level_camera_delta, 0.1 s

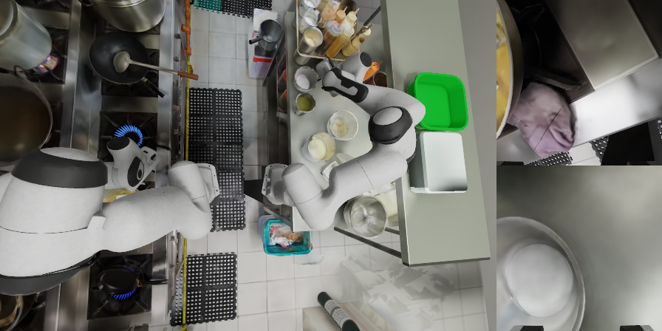R 570 908 572, -14 98 16, 63 21 -74, 40. L -350 929 28, 1 92 -38, 47 33 82, 57. Camera 1045, 15 98 9, 99 -15 0

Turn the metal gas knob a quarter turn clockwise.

R500500500500500500499 L522507525494509504501
